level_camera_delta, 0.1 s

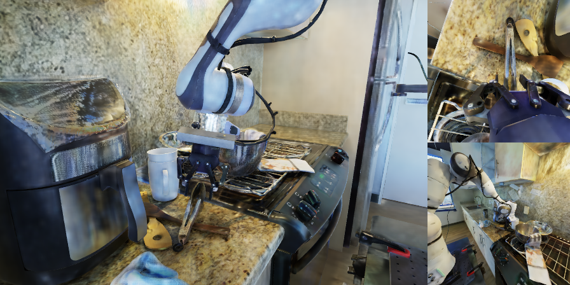R -42 315 642, -16 97 -18, -98 -13 15, 57. Camera 335, 0 25 97, 100 0 0

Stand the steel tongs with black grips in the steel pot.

R493511510504499501501
